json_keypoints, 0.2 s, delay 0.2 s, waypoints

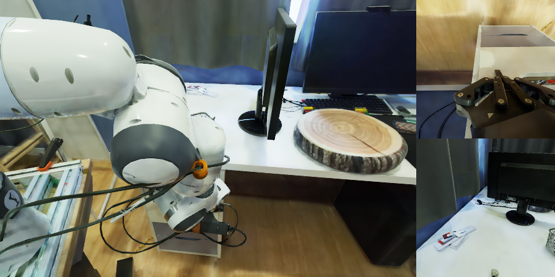R 466 205 -260, 17 39 -90, -92 40 0, 0. Camera 311 -322 500, 23 78 -58, 96 -29 0
{"arm": {"points": [445.5, 158.0, -151.9, 475.2, 201.2, -260.3, 456.4, 209.2, -260.3]}}

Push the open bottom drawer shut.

{"arm": {"points": [450.0, 173.7, -162.0, 484.5, 219.1, -268.0, 466.2, 227.3, -268.6]}}
